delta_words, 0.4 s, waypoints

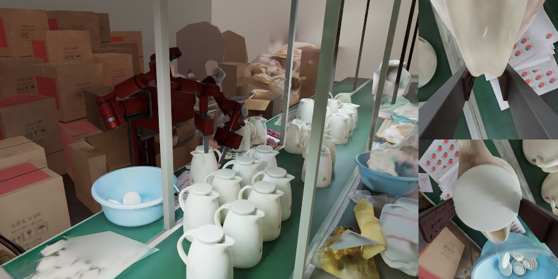R -29 575 1458, -1 100 1, 35 1 -94, 78. L 54 675 1519, -34 90 -26, -61 0 80, 23. Camera 794, 0 34 94, 100 0 0

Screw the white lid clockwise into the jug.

R right 0 cw 47 close 3 L left 1 away 1 tipaway 0 close 23
